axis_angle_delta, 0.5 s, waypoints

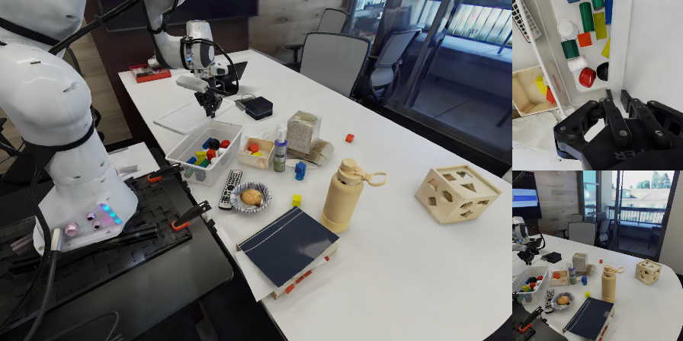R 457 343 179, -1 0 -100, -38 93 0, 22. Camera 81 -543 684, 43 62 -66, 82 -57 0

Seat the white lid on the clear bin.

position: 0.6 -14.4 0.6; rotation: 0.03 -0.01 1.00 12.8; gripper: 0.0
